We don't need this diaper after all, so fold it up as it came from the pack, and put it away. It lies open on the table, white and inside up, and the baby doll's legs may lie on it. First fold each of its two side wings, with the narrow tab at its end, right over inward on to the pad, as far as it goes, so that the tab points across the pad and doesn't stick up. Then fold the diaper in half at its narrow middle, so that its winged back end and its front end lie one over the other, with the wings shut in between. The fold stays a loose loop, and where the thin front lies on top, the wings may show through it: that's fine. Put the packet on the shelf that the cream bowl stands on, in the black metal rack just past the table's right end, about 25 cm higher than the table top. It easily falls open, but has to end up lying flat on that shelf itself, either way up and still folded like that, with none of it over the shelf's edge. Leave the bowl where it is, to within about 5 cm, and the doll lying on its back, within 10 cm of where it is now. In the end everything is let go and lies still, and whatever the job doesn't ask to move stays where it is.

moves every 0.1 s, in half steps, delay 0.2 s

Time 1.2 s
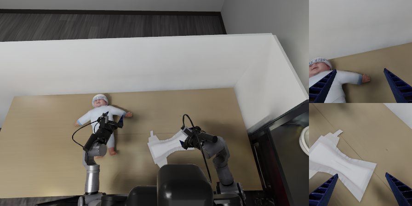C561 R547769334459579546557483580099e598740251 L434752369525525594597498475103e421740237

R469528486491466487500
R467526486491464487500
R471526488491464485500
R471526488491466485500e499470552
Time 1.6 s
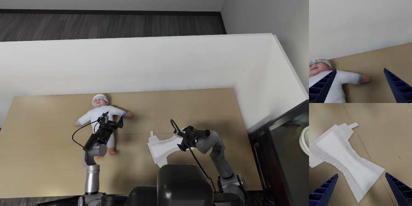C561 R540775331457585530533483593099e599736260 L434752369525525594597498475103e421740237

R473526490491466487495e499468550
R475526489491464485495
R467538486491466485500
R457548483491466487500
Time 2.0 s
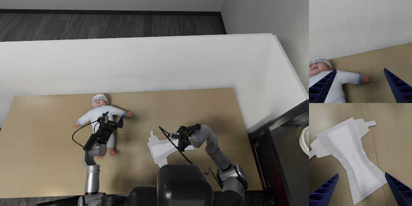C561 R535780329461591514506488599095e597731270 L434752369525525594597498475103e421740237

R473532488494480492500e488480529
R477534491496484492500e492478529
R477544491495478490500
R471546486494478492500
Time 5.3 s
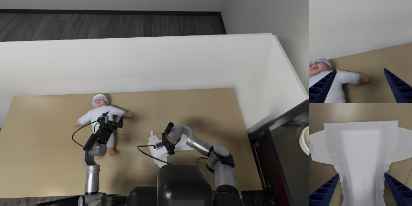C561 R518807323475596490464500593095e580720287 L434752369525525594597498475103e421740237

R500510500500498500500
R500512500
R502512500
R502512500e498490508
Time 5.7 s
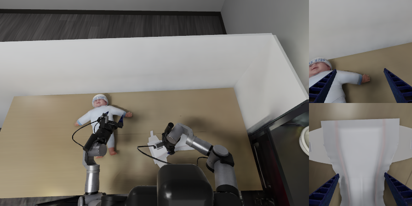C561 R518809323476596490463500593095e580720288 L434752369525525594597498475103e421740237

R502514500e498488508
R506512504
R504512502
R500512500
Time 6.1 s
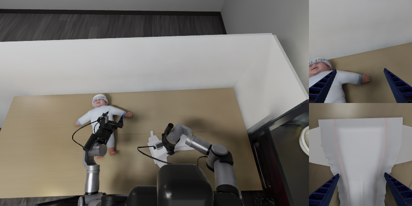C561 R519812323476597490464500593095e579719288 L434752369525525594597498475103e421740237

R500512498
R500500500
R500500500
R500500500
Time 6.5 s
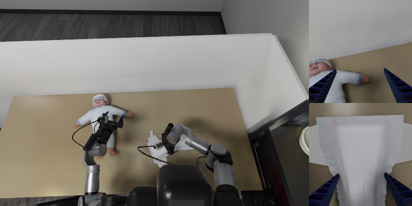C561 R518812324475596490463500593095e578719288 L434752369525525594597498475103e421740237

hold
hold
hold
R502500498500500500460
R502500498500500500460
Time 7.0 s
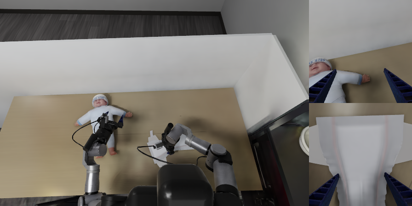C561 R518812324475596490463500593095e578719289 L434752369525525594597498475103e421740237

R502500500500500500469
R502500500500500500473
R502500500500500500473
R502500500500500500473
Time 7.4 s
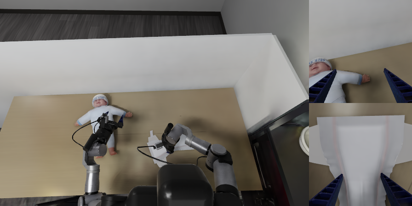C561 R518812324475596490463500593078e578719289 L434752369525525594597498475103e422740237

R490474497500508500490 L505504478488492495490
R482448493500516500490 L507508455477484487490
R472452496502522508490 L511502447475482485484
R472470496503526514490 L509502445475480487489
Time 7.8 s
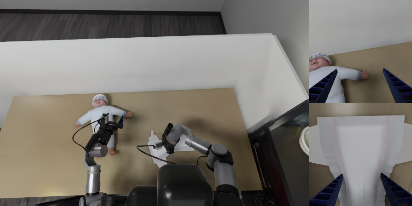C561 R518809323476597491468501595078e580719288 L434753365522531593598493479097e423741236

R473482492501530518490 L511502445475480487484
R469480492501530520490 L511504445475480485489
R469482492501530518490 L509502447475482487484
R469482492501530518490 L511502447473482488489
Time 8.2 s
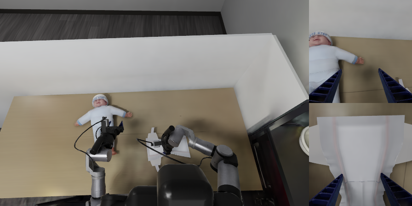C561 R512803321464593499492498600078e586719286 L436755352511549587598479499075e430745234

R469482490501530520490 L511500449475480485484
R469484492503530520490 L511500449475480485489
R467484492501530518490 L511504447475482487484e489494517
R467484492501530518490 L511502449475482487489e481490517
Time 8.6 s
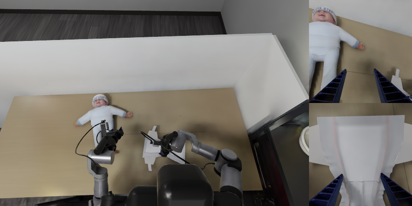C561 R507800320454589508513498599078e591723282 L438757342506563577594471516058e432746235

R466486494505528522490 L513506447473482488484
R463486490506522526490 L513504449475482487489
R463488490510516529490 L513504449475482485484e473484522
R464488496516512531490 L513504449473482486489e426458510
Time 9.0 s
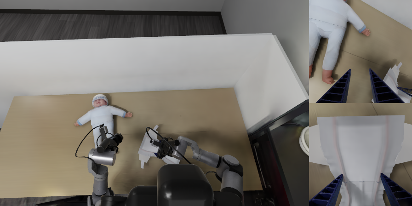C561 R500798319444580522536499593078e594730273 L440759329502578562587467538036e428743240

R466492494514512531490 L509506447473482490484
R466492496514512531490 L509508445473484490489
R466494496516512531490 L511510445473484488486e424434505
R468496498516512531490 L509512447471482488491e438440506
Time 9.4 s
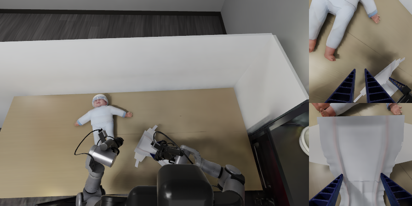C561 R494796319432565535544497590078e596736263 L443760320504587548577467554019e418737242

R470498498514512529490 L511514453473484490489
R476498499512510525490 L512514465479486491494
R482500499509508519490 L512512473483488491500e480476505
R492500502505504510490 L505506486490494497500e476470501
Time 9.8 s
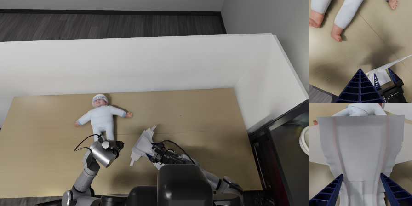C561 R486795318423542548552498586078e593743249 L446763309508595530565472571000e407726243

R492498502502504508490 L506508492492496498500
R488496505507504510490 L511512491492494496500
R488498501507504510490 L511512491492494494500e482474505
R492498500504502508490 L510508491492496494500e474462504
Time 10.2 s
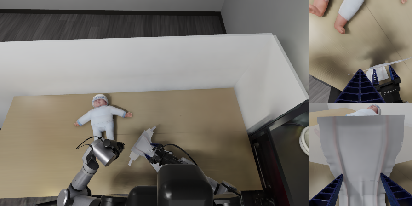C561 R484795318421534552555499584077e590745245 L447765306509597524561476576000e404722244

R492498502504502508490 L504508494492496498500
R492498502504502506490 L508508494494496498500
R492498500502502506490 L508508494494496496500e484472505
R492496502502502506490 L508508494494496496500e478462503
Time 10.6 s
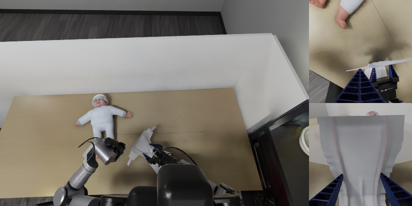C561 R483795318421529554556500583077e588746243 L449766305511597520558478578000e402719245

R494498502 L500504498
R498498500
R498496502
R498496502
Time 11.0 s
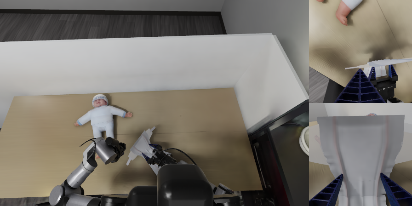C561 R482795318421527555557501582077e587747242 L450767304512598517556479580000e399715246

R498494502
R498496502
hold
hold
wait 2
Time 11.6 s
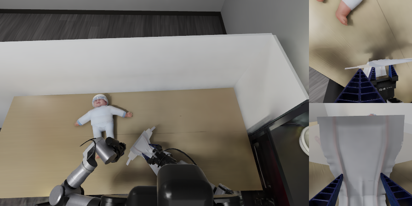C561 R482794318421526555557500582077e587747242 L450767304512598517556479580000e400715246

L502530500
L502560500
L504560492e497502486
L504560494e497500488
L500568496
L504560492
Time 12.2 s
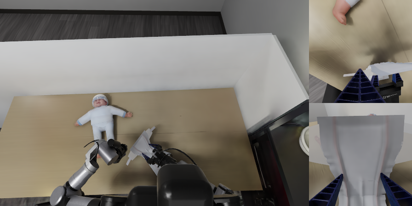C561 R482794318421526555557500582077e587747242 L450778305512598518556478580000e400717244

L519522485
L537492478
L551470477
L555462481
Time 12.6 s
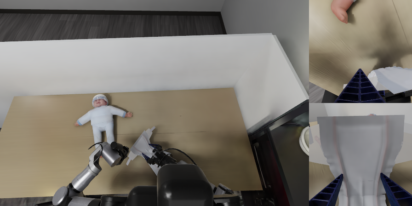C561 R482795318421527555557500582077e587747242 L454784302512598517555480581000e402720244

L560462498
L563466512e518494569
L560472530e521484579
L551480543
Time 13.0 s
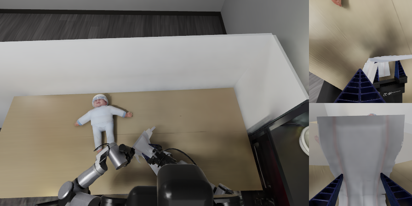C561 R482795318421527555557500582077e587747242 L466777301512598517555479581000e406721251

L545486553
L544490557e534482570
L531494556e522472559
L519498555
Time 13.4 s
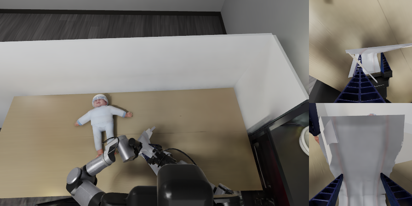C561 R482795318421527555557500582077e587747242 L476774310513598517556479580000e412720265

L505506542
L494510534
L514478539e516468539
L543440550498500502500e538450570
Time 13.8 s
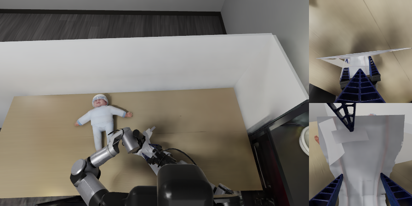C561 R482795318421527555557500582077e587747242 L477775320512598517556479580000e417715274

L534450568500502504500
L516486571496500504500
L506502570492498504500
L505500546e526472529
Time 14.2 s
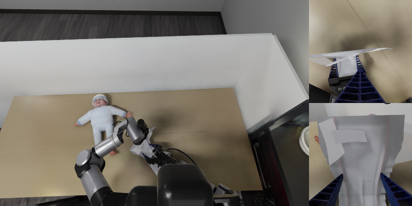C561 R482795318421527555557500582077e587747242 L483767332510598515556482581000e423709284

L505500546496500502500e526468529
L504502560496500504500
L508500572496498504500
L505502546
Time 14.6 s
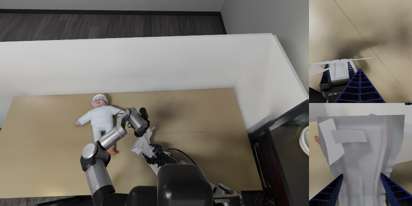C561 R482795318421527555557500582077e587747242 L485767343509599512557485581000e432705290

L504520538496498502500
L507542544
L504540540496500502500
L499550516
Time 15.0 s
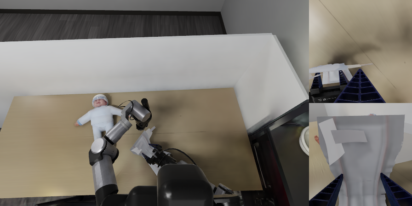C561 R482795318421527555557500582077e587747242 L487771353508599509557488581000e441703295

L500564502
L500566494
L513540485
L527520476
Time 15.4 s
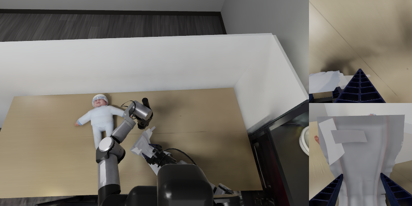C561 R482795318421527555557500582077e587747242 L487782356507599508557489582000e447705295

L538492464
L538470458
L525464444
L512468435
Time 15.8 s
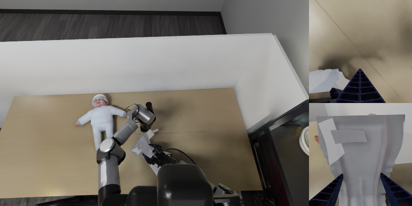C561 R482795318421527555557500582078e587747242 L492782351506599509556489582000e447708294

L505484456
L495488456
L481484443
L487488457e461490490
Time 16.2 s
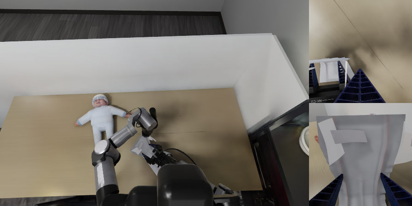C561 R482795318421527555557500582077e587747242 L493776340506599509556489582000e439708292

L484492459e459486488
L467490450
L476496459
L476496463
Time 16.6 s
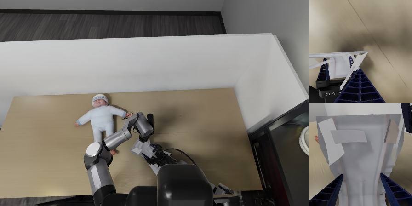C561 R482795318421527555557500582077e587747242 L488774330506599509556489582000e430707289

L465494456
L460502466
L465508484e465486482
L479478491e476470493
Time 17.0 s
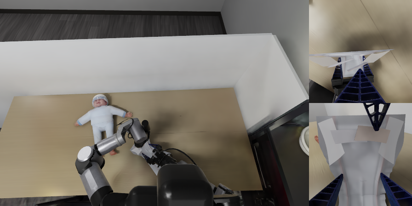C561 R482795318421527555557500582077e587747242 L482774323506599508557490582000e421705284

L487446489
L483436509
L467444526
L475468520
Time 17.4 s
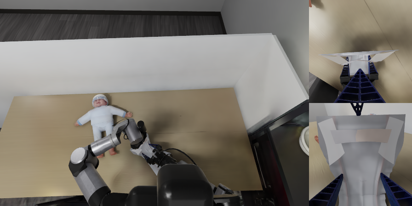C561 R482795318421527555557500582077e587747242 L478768321507599508557490582000e417701283

L492488508
hold
hold
hold
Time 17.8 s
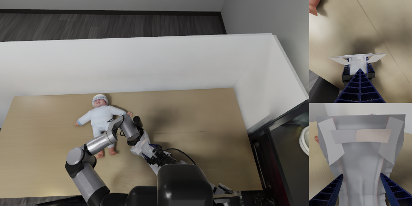C561 R482795318421527555557500582077e587747242 L474762324506599508557490582000e414698282

R506502496 L483520511502502494500
R511502491 L463540524501502488500
R511504491 L465534516498498492500
R511508491 L490542503
R513510491 L508560498
R510510491 L505548490
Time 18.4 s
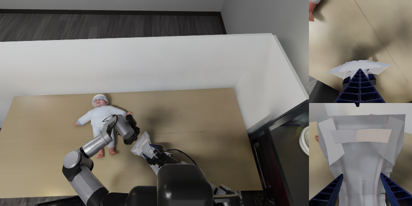C561 R484794317421526555557500582077e588747241 L470769328512599509557486581000e412701279

R508514494 L506546492
R508518494 L510560495
R508516494 L505548488
R506516496 L502516494
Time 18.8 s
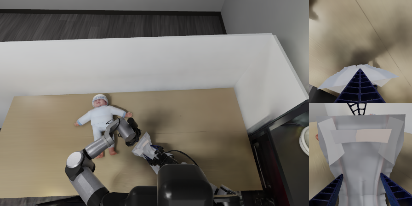C561 R485796316420526555557500582077e589747241 L471778327512599509557486581000e413704278

R506520496
R504518496500500500526
R500508498500500500526
R500502498500500500521
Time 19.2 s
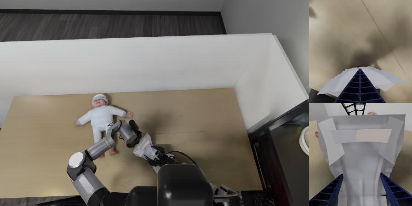C561 R486799316421526555557500582082e589747241 L471782326512599508557487581000e414707278

hold
hold
hold
hold
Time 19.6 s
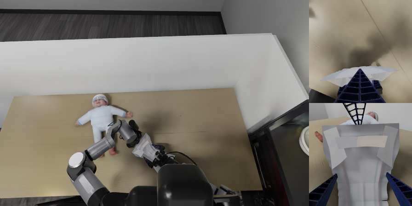C561 R486799316421526555557500582102e589747240 L472782326512599508557486581000e414707278

R521492485 L523490483
R542482469498500498500 L546480467
R554480465 L560480458
R550474465 L558484458
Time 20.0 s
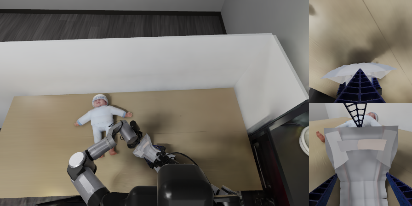C561 R490798312421527555557500582102e593745238 L476781323512599508556486582000e415707278

R550476465498500496500 L557494456
R550474465 L559500456
R548468467498500496500 L557508456
R548472467 L558512458e534530506
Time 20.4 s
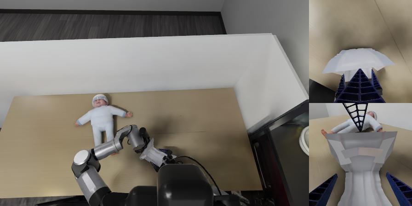C561 R501793305421529554557500582102e604741230 L488779315512599508556486582000e419710281

R535504476498500496500 L507496480e500510494
R525542482496500496500 L458478499
R521558485496500494500 L433470514
R523560485496500492500 L438470510
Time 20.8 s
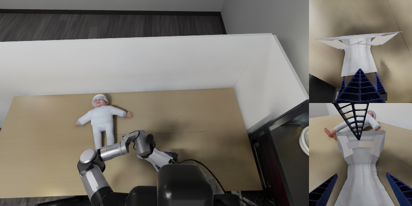C561 R508792300422531554557500582102e610737226 L492779310512599508557486581000e422712281

R525554482494500492500 L436470506
R527548480493500490500 L436472504502500500500
R542532473491500487500 L434476496504514506500
R554518463489498483500 L433478490505526512500
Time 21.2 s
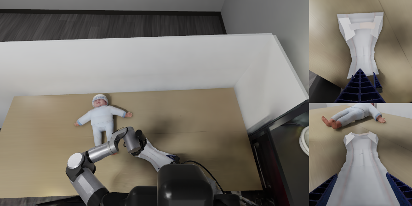C561 R513804297424538553557500582102e611735225 L477773312512599508557486581000e411705276

R540504474493498488500 L451484489503518510500
R527478480493496490500 L451484487503518512500
R529458480491494487500 L439482480503526514500
R521456487493496490500 L449486483503520510500
